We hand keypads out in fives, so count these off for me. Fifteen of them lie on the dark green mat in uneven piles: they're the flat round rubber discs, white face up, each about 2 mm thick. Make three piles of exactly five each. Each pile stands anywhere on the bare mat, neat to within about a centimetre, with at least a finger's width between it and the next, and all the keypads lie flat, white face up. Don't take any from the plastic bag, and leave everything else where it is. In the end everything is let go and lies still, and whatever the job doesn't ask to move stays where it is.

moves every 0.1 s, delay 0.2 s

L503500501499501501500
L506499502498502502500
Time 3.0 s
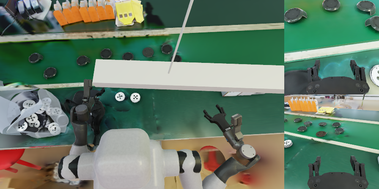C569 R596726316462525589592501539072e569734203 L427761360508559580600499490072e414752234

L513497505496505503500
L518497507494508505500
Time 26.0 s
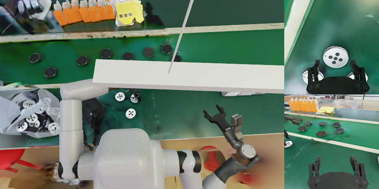C569 R596726316462525589592501539072e569734203 L490772348500600501558501418072e428670313

hold
hold
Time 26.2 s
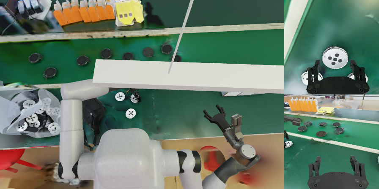C569 R596726316462525589592501539072e569734203 L490773348500600500558500418072e429670313

hold
hold
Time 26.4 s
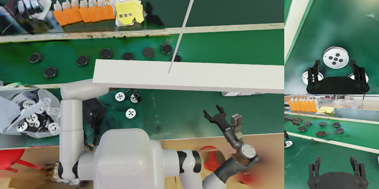C569 R596726316462525589592501539072e569734203 L490773348500600500558501418072e429669313

hold
hold
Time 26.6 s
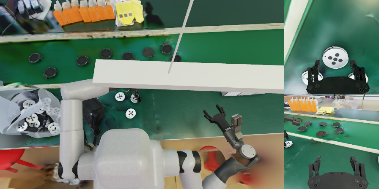C569 R596726316462525589592501539072e569734203 L490773348500600500558500418072e429669313

hold
L501503500
L501506500
L500507500
L499506500
L499505500e506496499
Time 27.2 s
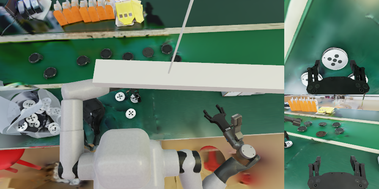C569 R596726316462525589592501539072e569734203 L490774348500600500558500418072e430670313

L499504500e506495499
L498500502
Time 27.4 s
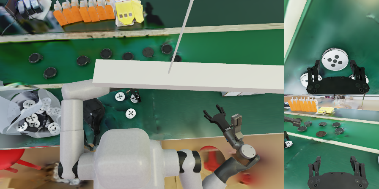C569 R596726316462525589592501539072e569734203 L491775347500600500558500418072e430670313

hold
hold
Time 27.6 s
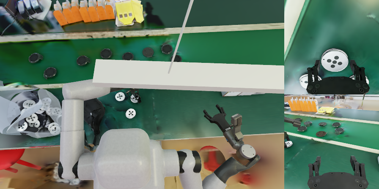C569 R596726316462525589592501539072e569734203 L490776347500600500558500418072e431669313

hold
hold
L500501501
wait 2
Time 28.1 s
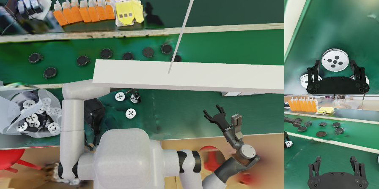C569 R596726316462525589592501539072e569734203 L490775348500600500558500418072e431669313

hold
hold
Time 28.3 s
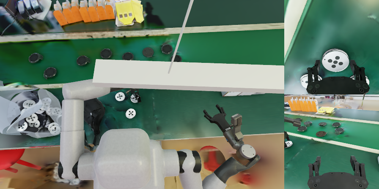C569 R596726316462525589592501539072e569734203 L490776348500600500558500418072e431669313

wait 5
L500500499500500500486
L500500500500500500486
L500500500500500500490
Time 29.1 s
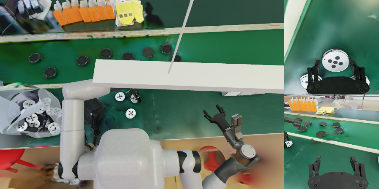C569 R596726316462525589592501539072e569734203 L490776348500600500558500418068e431669313

hold
hold
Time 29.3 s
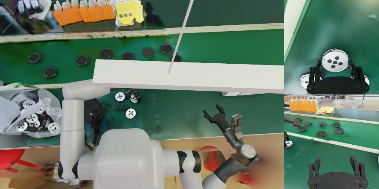C569 R596726316462525589592501539072e569734203 L490776348500600500558500418062e431669313

hold
L499494500500500500506
L499489500
L486484503
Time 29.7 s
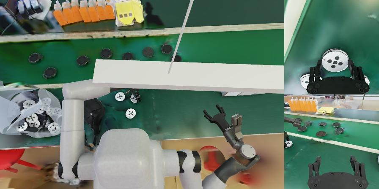C569 R596726316462525589592501539072e569734203 L490775347500600500558500418062e431669313

L473482505
L458484507
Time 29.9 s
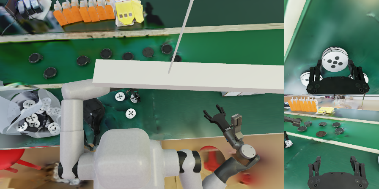C569 R596726316462525589592501539072e569734203 L489773347500600500557500418062e429667313

L451486507e464480490
L454489506e471480489
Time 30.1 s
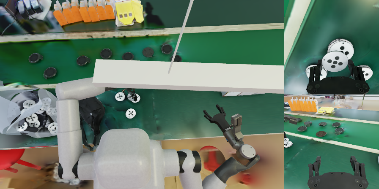C569 R596726316462525589592501539072e569734203 L480770349500600500557500418062e422664311

L461490506
L475493504
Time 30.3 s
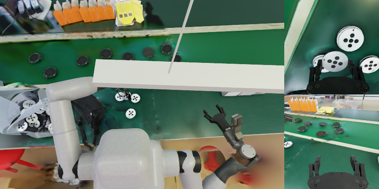C569 R596726316462525589592501539072e569734203 L471768349500600500557500418062e416661309

L484495502
L493497501
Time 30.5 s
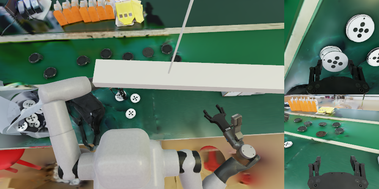C569 R596726316462525589592501539072e569734203 L465766350500600500558500418062e412659307

L497498500e502494498
L500499500e504494499
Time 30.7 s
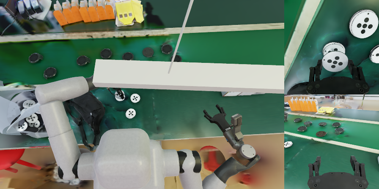C569 R596726316462525589592501539072e569734203 L463766350500600500558500418062e411658307

hold
hold
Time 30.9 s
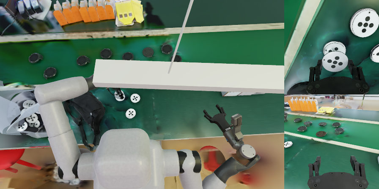C569 R596726316462525589592501539072e569734203 L463766350500600500558500418062e411658307

hold
hold
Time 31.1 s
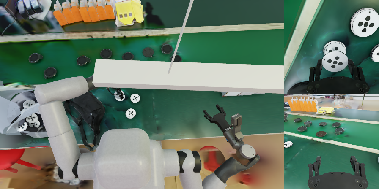C569 R596726316462525589592501539072e569734203 L463766350500600500558500418062e411657307

L501502500
L501505500
L500513500
L499520500
